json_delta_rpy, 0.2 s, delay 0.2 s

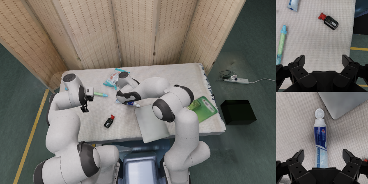R 497 108 90, -2 1 -100, -96 29 2, 85. L 359 369 265, 0 -1 -100, -100 -7 0, 85. Camera -146 1 1254, 52 1 -85, -2 -100 -2

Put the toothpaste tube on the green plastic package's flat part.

{"right": {"position": {"x": 0.5, "y": 0.2, "z": 0.0}}}
